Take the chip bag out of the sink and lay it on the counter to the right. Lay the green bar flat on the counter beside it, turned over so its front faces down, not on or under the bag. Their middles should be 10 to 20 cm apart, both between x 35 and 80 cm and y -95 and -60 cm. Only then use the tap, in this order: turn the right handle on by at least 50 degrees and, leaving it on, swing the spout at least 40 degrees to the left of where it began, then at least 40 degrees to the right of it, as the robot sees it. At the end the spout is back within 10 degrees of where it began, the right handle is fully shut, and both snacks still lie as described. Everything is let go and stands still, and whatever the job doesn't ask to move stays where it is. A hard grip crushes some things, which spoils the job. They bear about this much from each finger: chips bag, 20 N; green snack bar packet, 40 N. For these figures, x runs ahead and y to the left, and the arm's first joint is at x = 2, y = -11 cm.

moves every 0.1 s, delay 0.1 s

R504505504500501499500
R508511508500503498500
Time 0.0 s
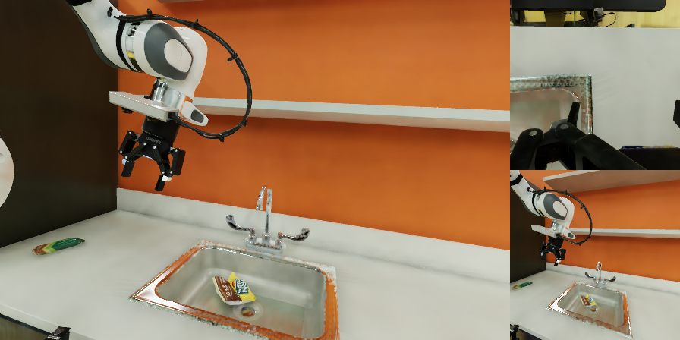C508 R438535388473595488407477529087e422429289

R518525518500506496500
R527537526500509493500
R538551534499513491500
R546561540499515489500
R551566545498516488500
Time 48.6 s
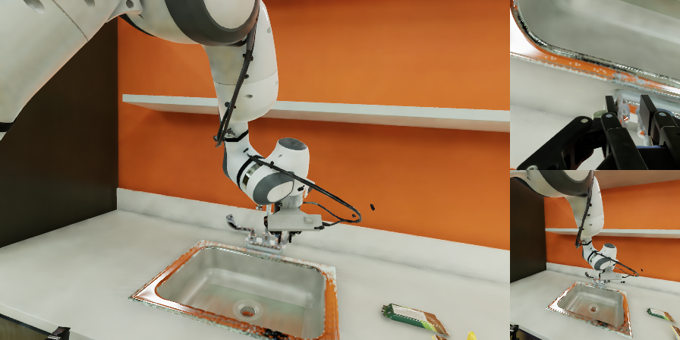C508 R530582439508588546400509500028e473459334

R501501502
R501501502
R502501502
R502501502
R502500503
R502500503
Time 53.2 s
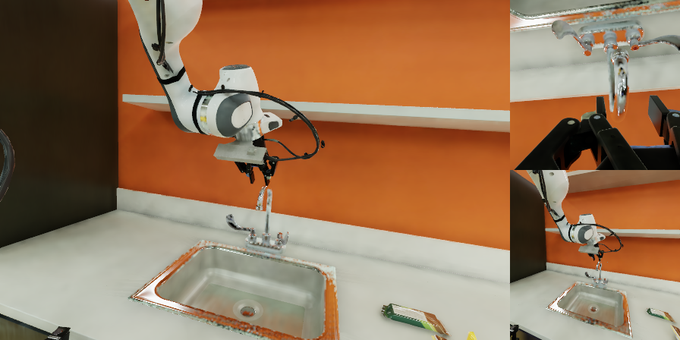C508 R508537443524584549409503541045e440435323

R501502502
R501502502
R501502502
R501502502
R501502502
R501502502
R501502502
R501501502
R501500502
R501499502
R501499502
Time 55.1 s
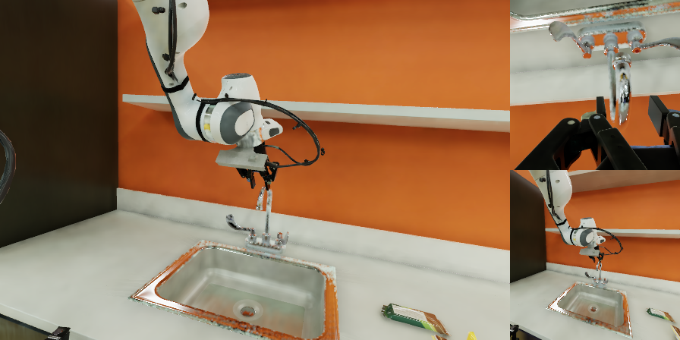C508 R509543445524584548409503541045e443437327

R508523518501502501484
R507516514501502501487
R505510510
R502504508502504502500
R499500506502506504500
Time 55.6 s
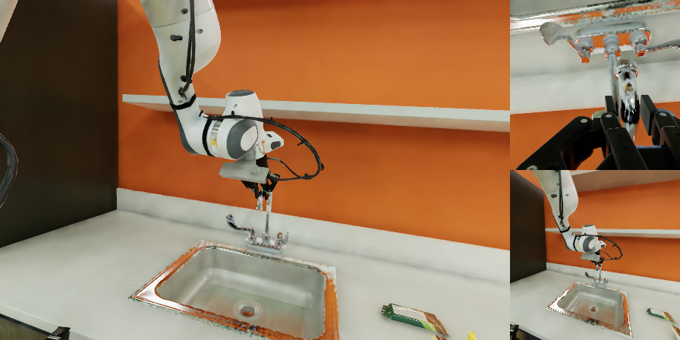C508 R511551450524584549409502541029e448442333

R494499507504513508500
R490498509505518511500
R486499512507525515500
R483499514508530518500
R481499518509533520500
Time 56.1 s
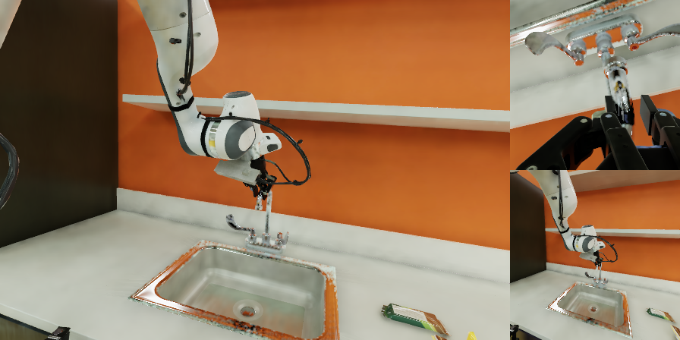C508 R509551452524584549418491557029e446442335

R480499521510534521500
R481500523510534521500
R484501524510534522500
R488501523509532520500
R490501522508529519500
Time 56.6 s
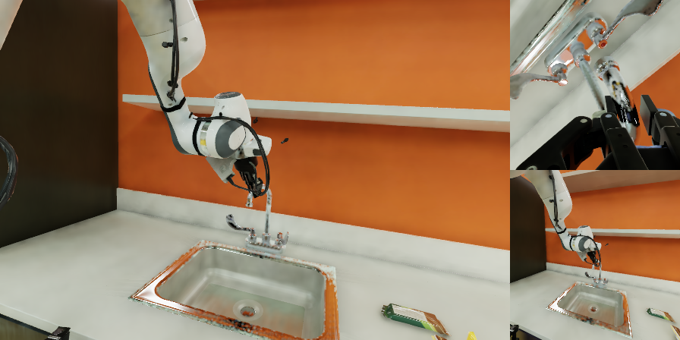C508 R503550460525583550456464582029e441443340

R492502518505523516500
R494502514504518513500
R496502507501509508500
R497502502499502503500
R499501494496492498500
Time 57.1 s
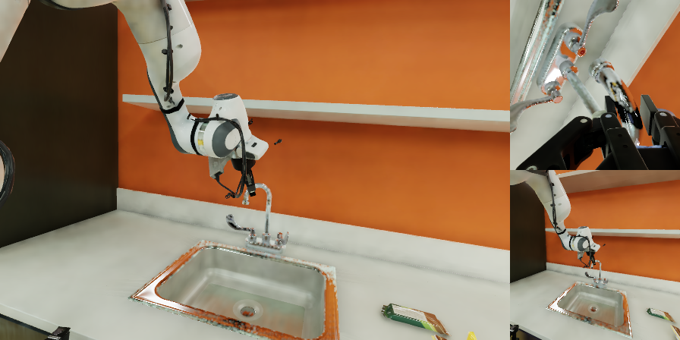C508 R502550464525583550475456586029e439445343

R500501489494485493500
R504501482491476488500
R506501476490470484500
R509500471489467482500
R511499468489465481500
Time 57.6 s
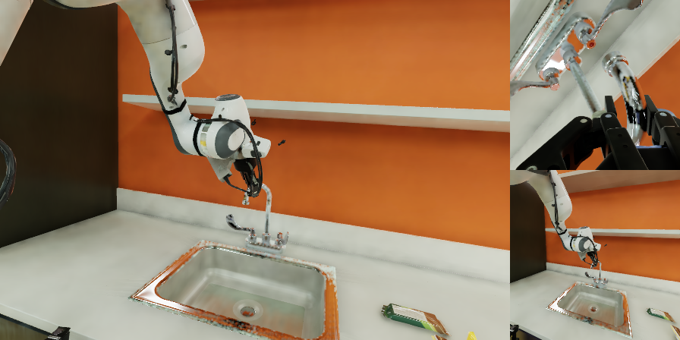C508 R504551462525583550451467581029e441445342

R514499465488465481500
R517500465488465480500
R520500467488465480500
R522501470488464480500
R523501474488464480500
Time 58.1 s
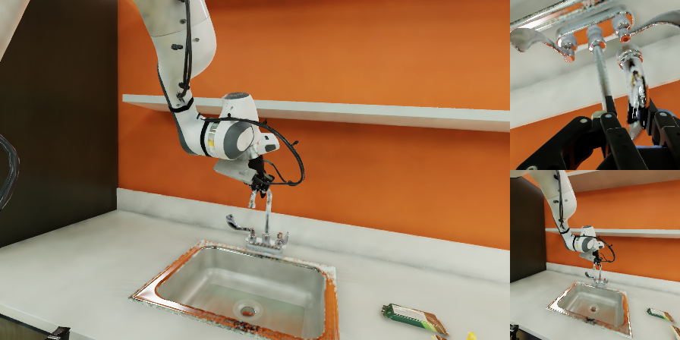C508 R509551456524583550416493553029e447444337

R524501477488464479500
R524501481488464479500
R524502485488464480500
R524502491488464480500
R526502495488464480500
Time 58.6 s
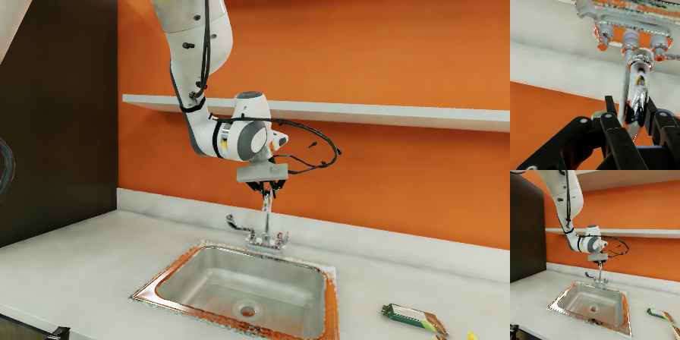C508 R517550451525583550403522511029e453444333

R526502499489467482500
R525502501490470484500
R521501502492477488500
R517501502493482491500
R512500500495489494500
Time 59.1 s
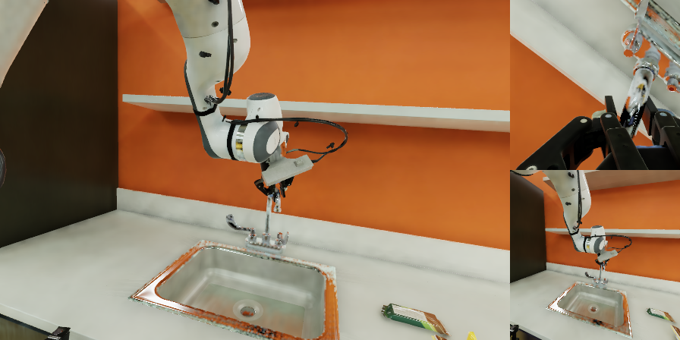C508 R524551451525583550413542474029e459446331

R508500499497493497500
R505500498498496499500
R505499497498498500500
R505499497
R505499497
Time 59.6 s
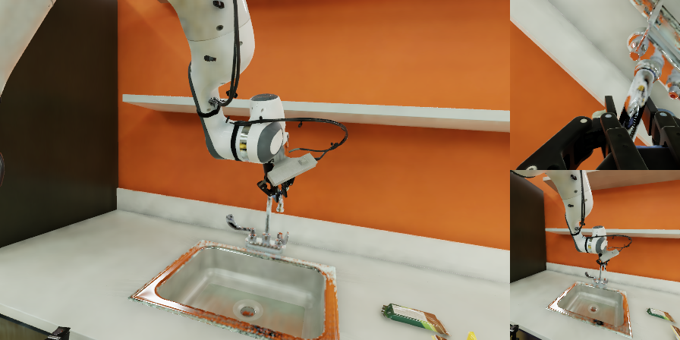C508 R526551452524583550417544467029e461447331

R504499497
R504499497
R504499497
R503499497
R501499498
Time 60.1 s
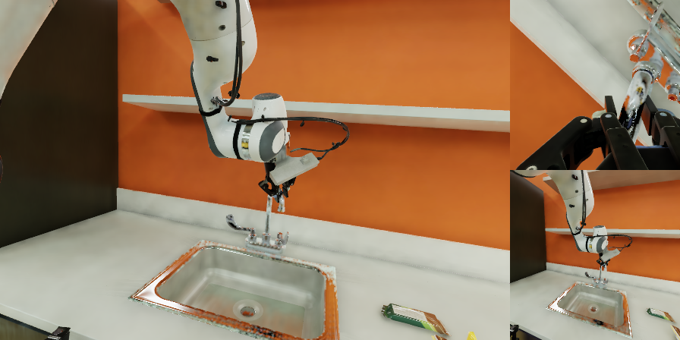C508 R527551451524584549417543466029e462448331

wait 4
R497500499501502501500
R495500498501505503500
R490500497503512507500
R486500495505518511500
R478499494507525515500
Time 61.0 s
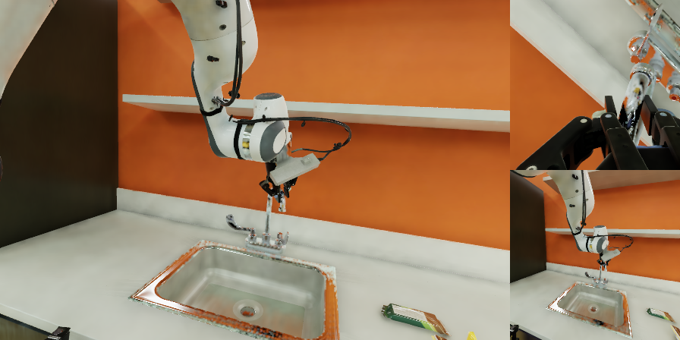C508 R527551451524584549414541470029e461447331

R471499494508530517500
R467498495509533518500
R465497496510534518500
R462498498511534519500
R461499501511534520500
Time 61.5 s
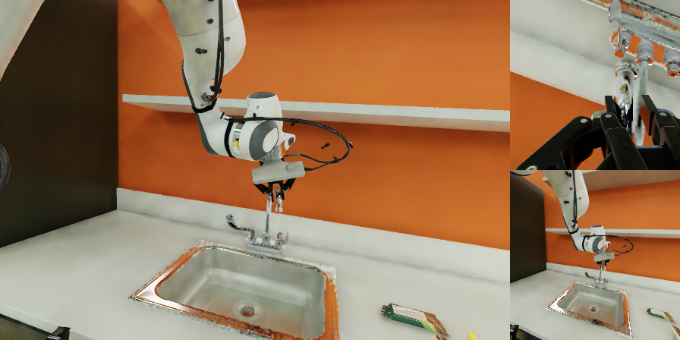C508 R522551450524585548403524506029e456445332

R462499503510532518500
R464500504510529517500
R469500504508523513500
R474500504507518510500
R481500502505512507500
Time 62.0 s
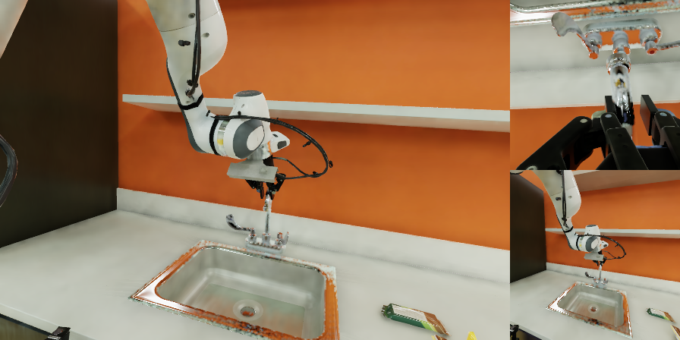C508 R514551451524585548409502541029e450443334

R484500501504508504500
R487500500503505503500
R487501500503503502500
R487501500502503502500
R487501500502503501500
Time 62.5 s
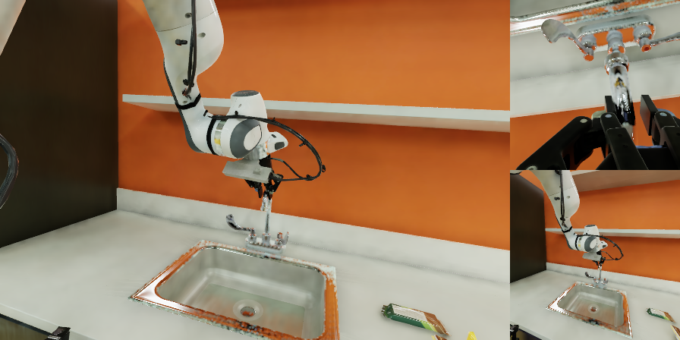C508 R513551451524585548411499545029e448443334

R488501500
R490501499
R494500498
R499500498
R502499498
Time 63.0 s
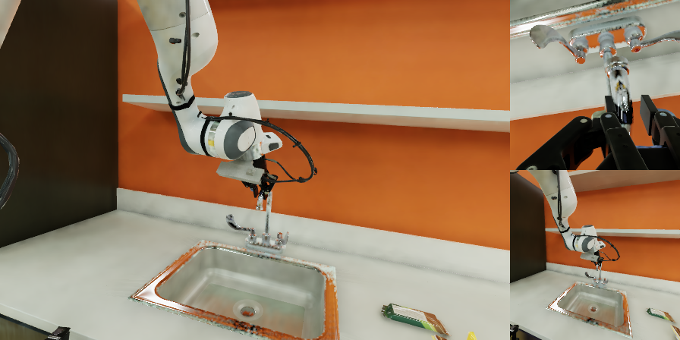C508 R510551452524584549412498547029e447442335

R503499499
R503499500
R503499500
R503499501
R503499501
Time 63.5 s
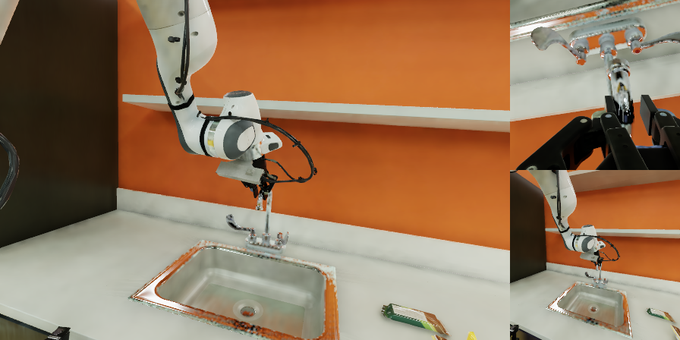C508 R510551451524584549412498548029e446442334

R502499501
R501500502
R501500502
R501500502500499500517
R501500502500499500517
R501500502500499500514
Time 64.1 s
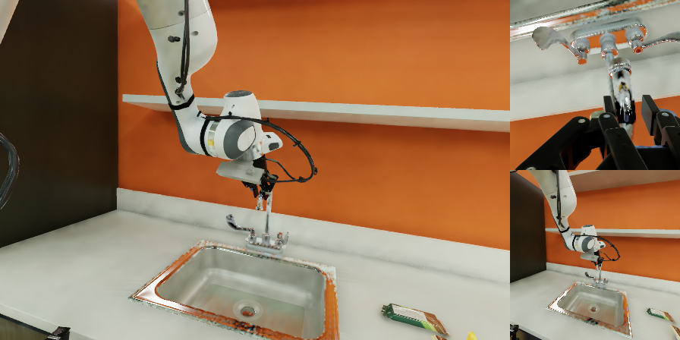C508 R510551451524584549412498548037e446442334

R501500502500499500505
hold
hold
hold
hold
R501502500
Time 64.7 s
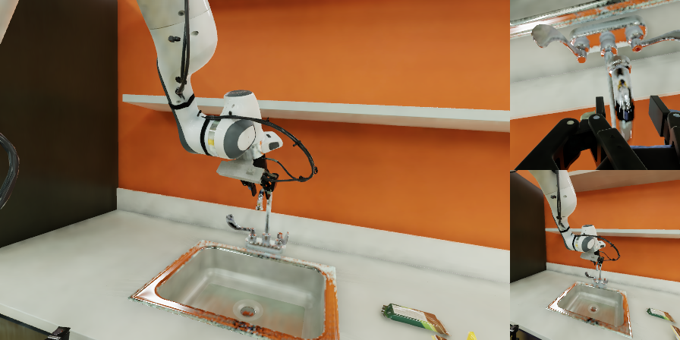C508 R510550451524584549412498547046e446442334

R501502500
R501502500
R499498498
R498495497
R495485491
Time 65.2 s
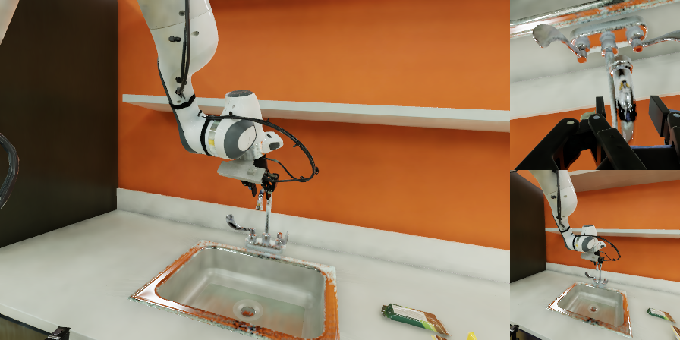C508 R510550451524584549412498547046e447442334

R493477486
R497470477499498500500
R501467469498496499500
R513479463497491497500
R524491460495487496500
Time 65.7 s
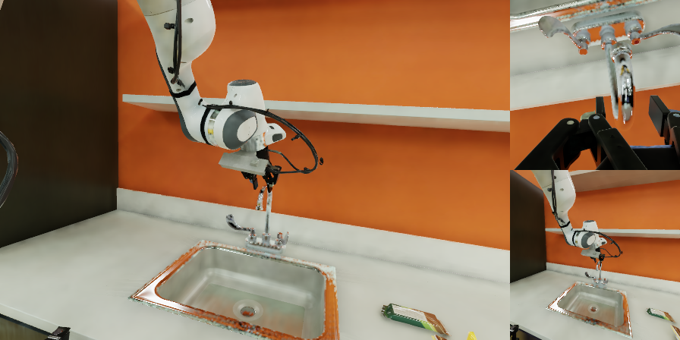C508 R511543449522584550410497544046e446439330

R532514463494481494500
R536530468493478493500
R533546477493475493500
R529556486494474493500
R526560494494474494500
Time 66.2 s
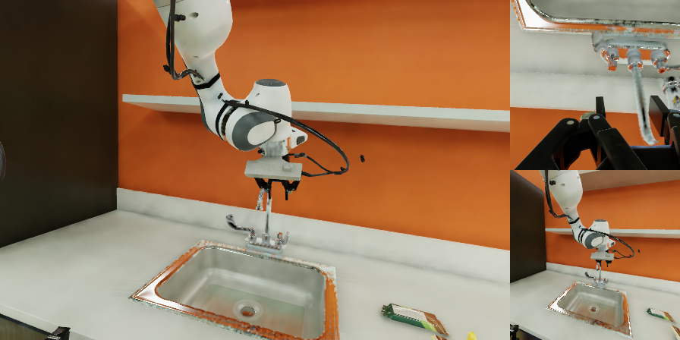C508 R524551435516586548402508517046e453441326

R525561499495475494500
R522556504496479495500
R520552507497482495500
R515544512498487496500
R512538515499492497500
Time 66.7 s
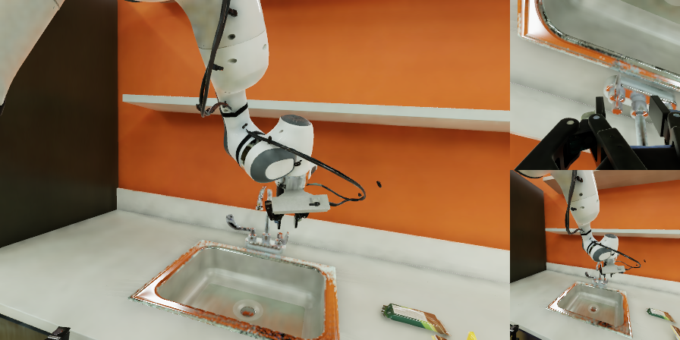C508 R531572434508588546401513491046e468451329

R509531517499495497500
R507527517500498497500
R506521515500499497500
R506517511500499496500
R506511507499500496500
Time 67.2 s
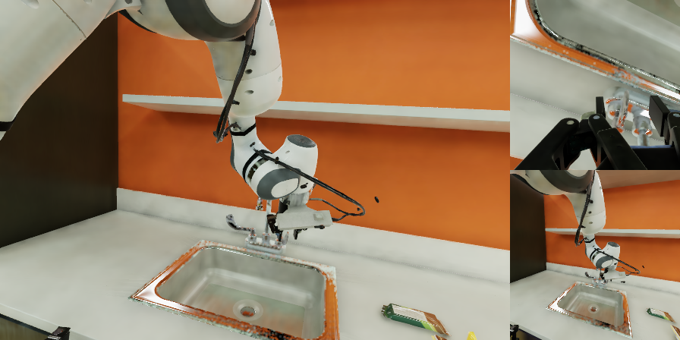C508 R532581439505588547402512487046e474459332

R506507503499500496500
R506504501499500496500
R505503501499500496500
R505503500499500496500
R504503500498500496500
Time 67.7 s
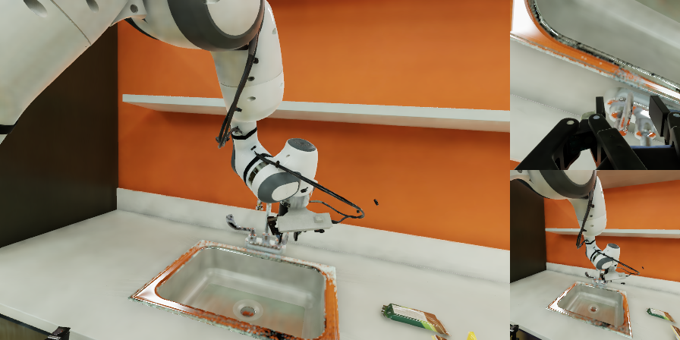C508 R533581440506588547402513487046e475460333

R503503500499500497500
R501502501
hold
hold
hold
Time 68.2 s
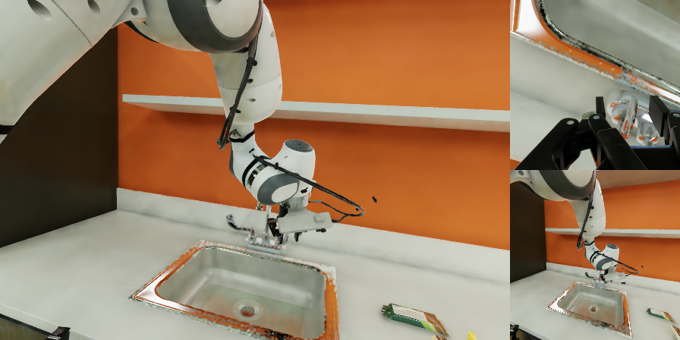C508 R533582440508588547402516486046e474461334

hold
hold
hold
R500500499500500500482
R500500499500500500482
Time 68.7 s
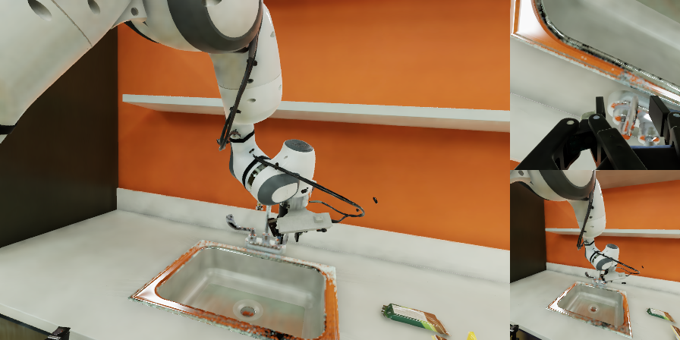C508 R533582440508588546402516487045e474461335

R500500499500500500485
R500500499500500500495
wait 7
R502500500499497499500
R504500501499495497500
R510500503498487494500
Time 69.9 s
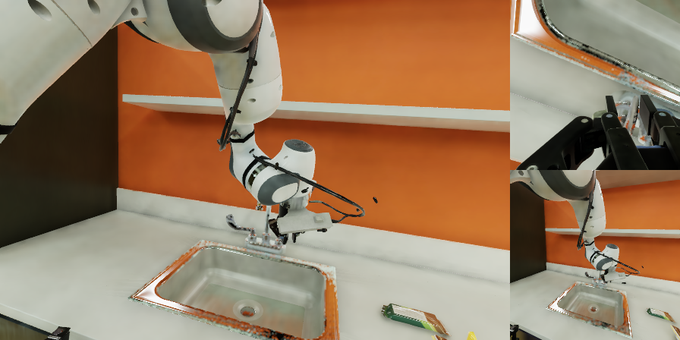C508 R534582440508588546402516486028e475461334

R515500505498481491500
R521500509498473487500
R525501512497468485500
R527502516497465484500
R527502519497464484500
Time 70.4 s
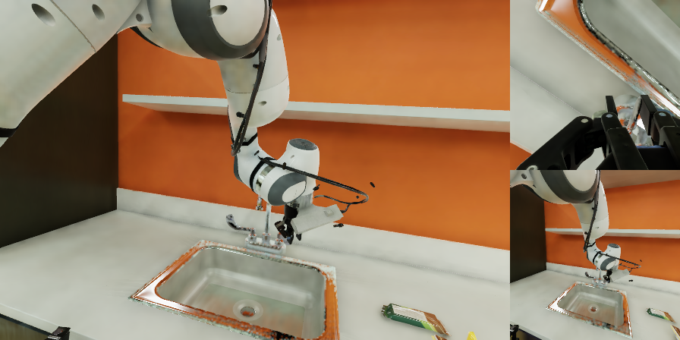C508 R540582442510589545414531459028e477464334

R525502523497463484500
R523502525497463484500
R520502526498466485500
R517502526498468486500
R513503523499474489500
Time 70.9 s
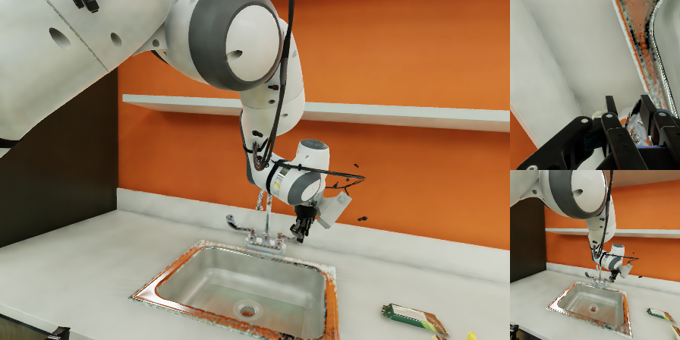C508 R547582447510589545443542429028e482470335

R510502520499479492500
R507502516499484495500
R505501514499486496500
R504500512500488497500
R503500511500489497500
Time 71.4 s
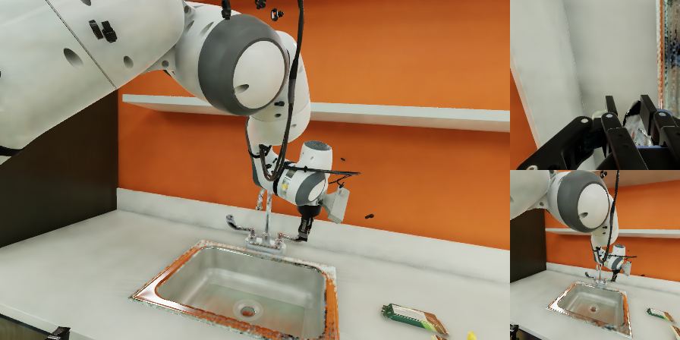C508 R550582452510589545464546419028e484476336

R502500510500490498500
R502500509500491498500
R501500508500492499500
R501500507500494499500
R501500506500495500500
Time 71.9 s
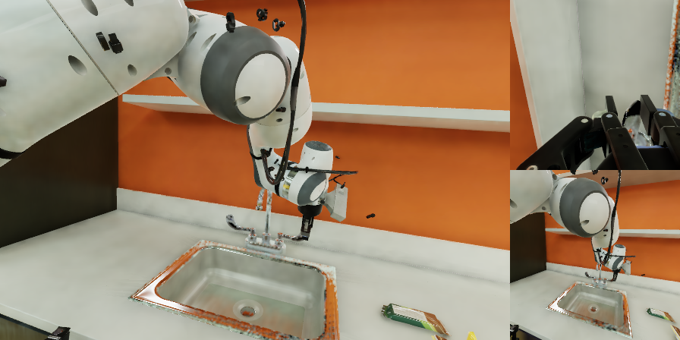C508 R550582454510588546472547416028e485478337

R500500505500496501500
R500500505500496501500
R500500505500496501500
R500500505
R500499505
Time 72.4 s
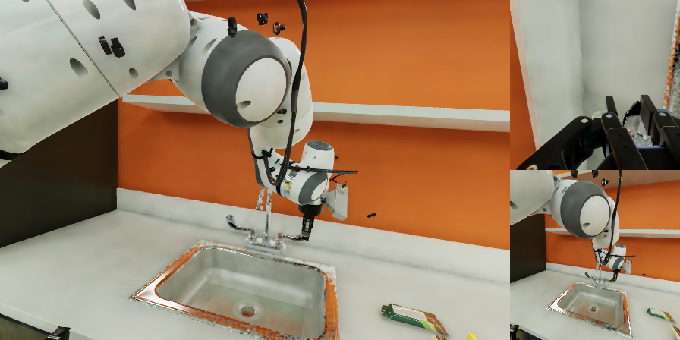C508 R551583454509589545475546415028e485478337

R500499505
R500499504
R500499504
R500499504
R500499504
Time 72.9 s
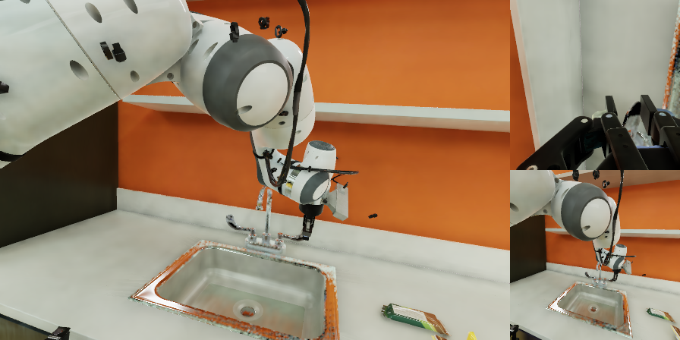C508 R551583454507589545476545414029e486479337

R500499504
R500499504
R500499504501501500522
R500499504501501500522
R500500504501501500519
R500501500500501499510
R499501497
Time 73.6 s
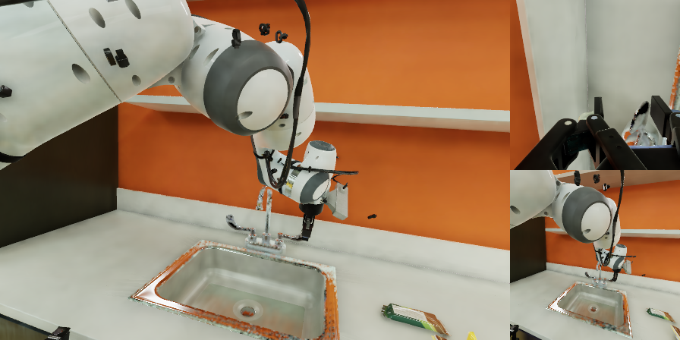C508 R551582456507588546476547415050e486480337

R499501497
R499500496
R499501495
R499500495
R498499495
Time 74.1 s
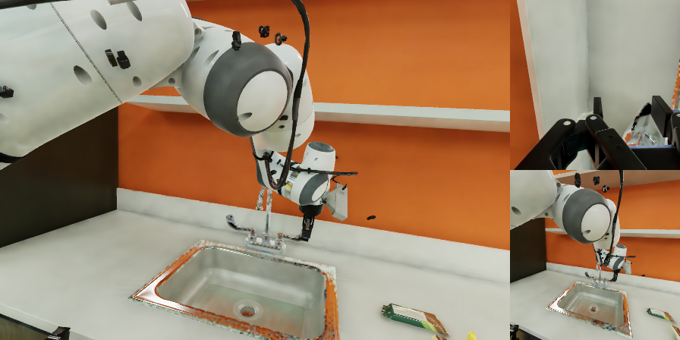C508 R551583456508588547476547415050e486480337

R498498496
R497498496
R497495495
R497493494500502502500
R497488491500503502500
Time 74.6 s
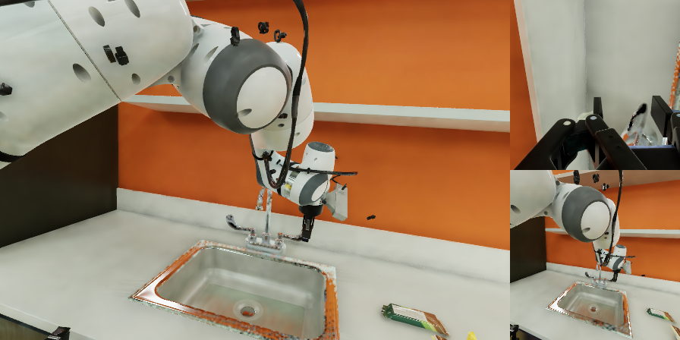C508 R551583456508588546476547415050e485479337

R497483487500505503500
R496474480500505503500
R495466474500505504500
R493460472500504503537
R490458472500503503537
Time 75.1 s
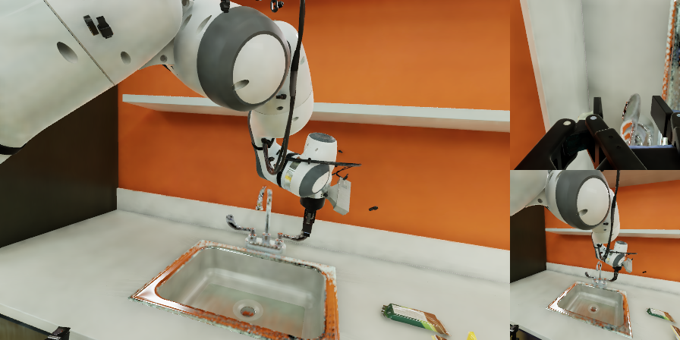C508 R551574451509588546470547417053e483472333

R489465476500501503534
R488472480499500503525
R489484487499500503516
R490492492499499503507
R491497497
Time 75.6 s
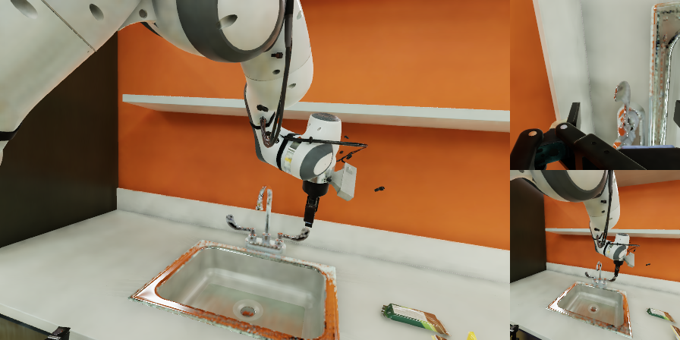C508 R550564444510588546468547418087e480463328

R493499499
R495498500
R496497500
R497497500
R498499500
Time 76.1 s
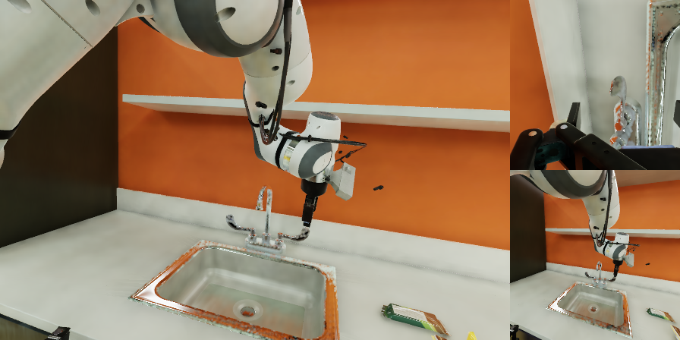C508 R548564444508588546468546417087e480462327

R500500501
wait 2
R501501501
R501501501
R501501501
R502501501
R502501501
R501501501
R502501501
R501501501
R502501501
R502501501
R502500501
R502500501
R502499502
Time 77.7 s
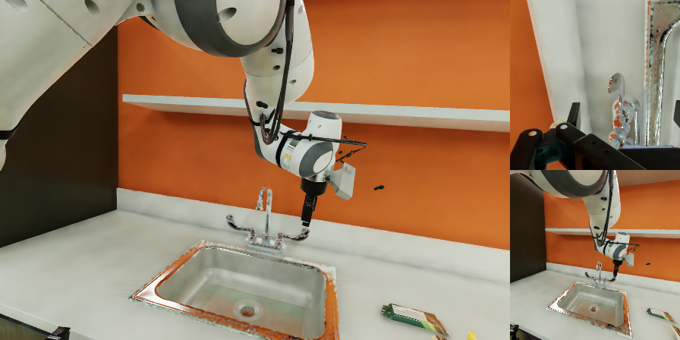C508 R548564444507589546468546417087e480462326

R502499501
R501500501
hold
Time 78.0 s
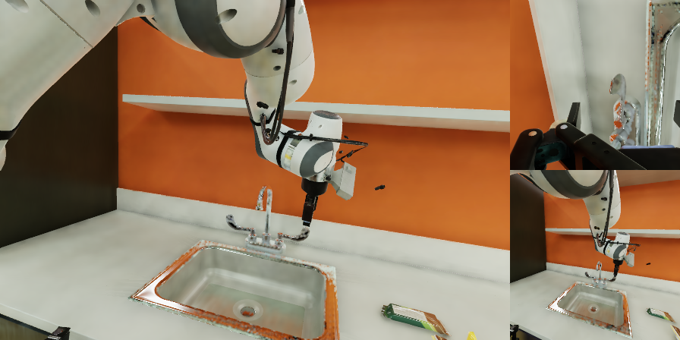C508 R548563444508588546468546417087e481462326

done
